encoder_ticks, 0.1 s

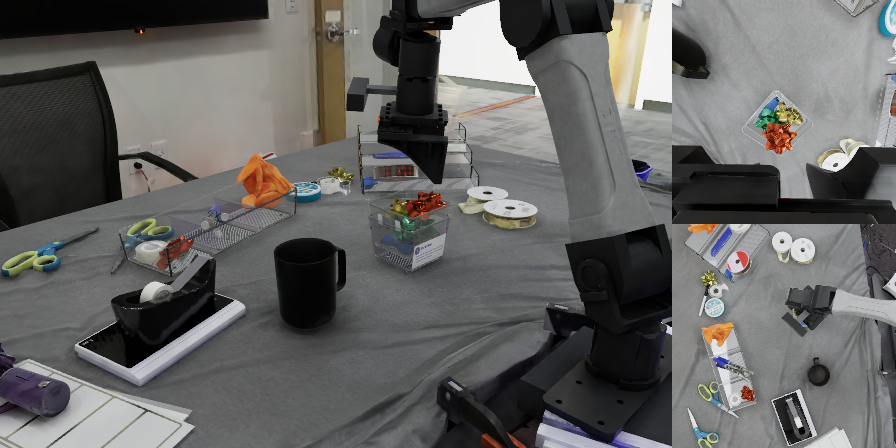R joints -20 119 107 -71 0 -59, 371 -172 161, 11 -4 -99, 63 -77 10, 69. Camera -168 542 440, 68 -62 -39, -68 -73 -2
1825,3406,3263,1244,2047,1375,69

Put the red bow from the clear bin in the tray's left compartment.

1858,3457,3290,1248,2045,1376,69
